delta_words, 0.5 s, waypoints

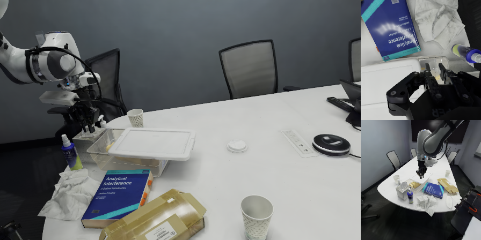R -389 396 774, -1 100 -1, -92 0 39, 25. Camera 635, -5 46 89, 99 11 0

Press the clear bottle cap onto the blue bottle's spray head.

R left 70 up 20 away 40 tipaway 0 close 25
